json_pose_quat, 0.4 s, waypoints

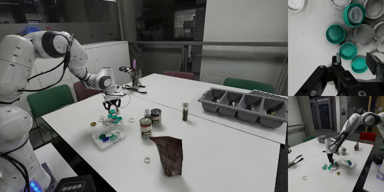R 588 215 57, -1 -1 -100, -91 40 1, 50. Camera 29 -668 628, 65 64 -41, 68 -73 -6
{"arm": {"position": [0.588, 0.215, 0.057], "rotation": [0.005, 0.546, -0.838, 0.000], "gripper": 0.050}}

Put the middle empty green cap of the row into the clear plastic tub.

{"arm": {"position": [0.590, 0.216, 0.016], "rotation": [0.004, 0.546, -0.838, 0.000]}}
